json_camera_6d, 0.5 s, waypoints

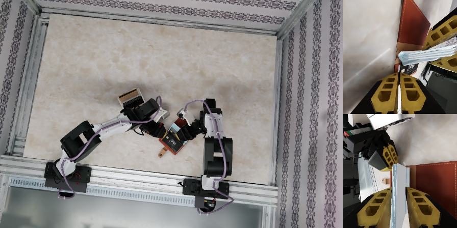R 35 88 1419, -73 29 62, 48 -42 77, 22. L -36 93 1441, 62 46 64, 61 22 -76, 0. Camera 1451, 0 -18 -98
{"right": {"position": [0.035, 0.088, 1.419], "rotation": [-0.478, -0.862, -0.166, 0.484, -0.416, 0.770], "gripper": 0.022}, "left": {"position": [-0.036, 0.093, 1.441], "rotation": [0.491, -0.859, 0.145, 0.612, 0.222, -0.759], "gripper": 0.000}}

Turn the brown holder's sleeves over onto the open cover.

{"right": {"position": [0.036, 0.086, 1.421], "rotation": [-0.482, -0.861, -0.159, 0.484, -0.414, 0.771], "gripper": 0.020}, "left": {"position": [-0.042, 0.095, 1.446], "rotation": [0.480, -0.861, 0.167, 0.642, 0.216, -0.735], "gripper": 0.000}}
